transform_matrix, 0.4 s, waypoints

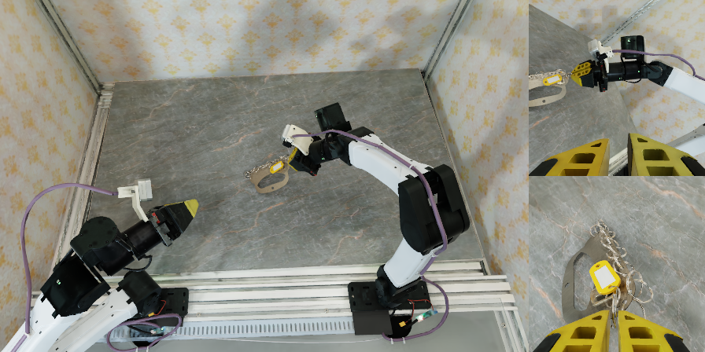R 345 -78 118, 24 62 -75, 93 -37 -1, 3. L 133 148 310, 63 -76 -14, -39 -48 79, 11. Camera -170 -3 975, 48 0 -88, -3 -100 -2
right matrix: 0.283 0.928 0.242 0.345 0.694 -0.372 0.616 -0.078 0.662 -0.006 -0.749 0.118; gripper: 0.003
left matrix: 0.665 -0.394 0.635 0.133 0.442 -0.478 -0.759 0.148 0.602 0.785 -0.144 0.310; gripper: 0.011

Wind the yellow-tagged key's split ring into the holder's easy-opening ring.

right matrix: 0.259 0.940 0.221 0.335 0.672 -0.339 0.658 -0.114 0.694 -0.022 -0.720 0.075; gripper: 0.000
left matrix: 0.666 -0.395 0.633 0.133 0.440 -0.477 -0.761 0.147 0.602 0.785 -0.144 0.310
